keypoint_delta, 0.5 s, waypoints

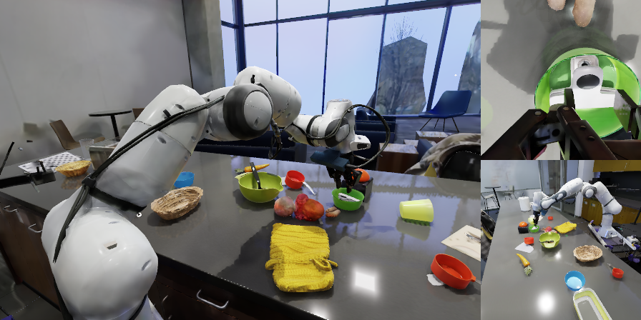R 377 416 813, 17 98 11, -52 0 85, 42. Camera 504, -2 33 95, 100 6 0

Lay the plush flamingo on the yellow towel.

R447436491460505474507505482
